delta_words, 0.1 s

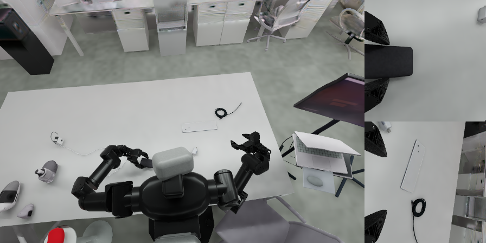R 352 1185 517, -41 58 71, 88 3 48, 92. L -293 1379 397, 55 82 -13, -22 0 -97, 62. Camera 1415, -1 88 48, 100 2 0

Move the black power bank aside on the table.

L left 1 down 9 tipaway 0 close 13
